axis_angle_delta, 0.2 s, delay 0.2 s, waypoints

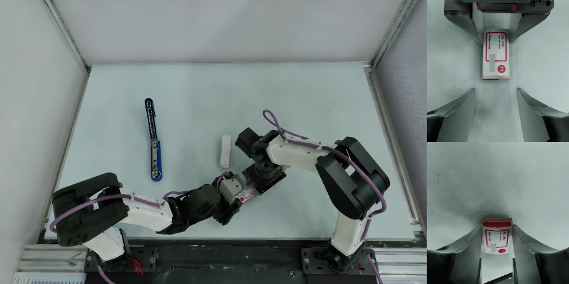R 221 -83 21, 7 -5 -100, -81 -59 -2, 39. L 170 -11 35, 50 -68 -53, -81 -59 0, 53. Camera -170 3 961, 51 4 -86, 2 -100 -4

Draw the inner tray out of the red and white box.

right position: 0.0 -0.1 0.0; rotation: -0.75 -0.66 -0.02 0.1; gripper: 3.6
left position: 0.3 -0.3 0.3; rotation: -0.97 -0.25 0.00 1.0; gripper: 5.4
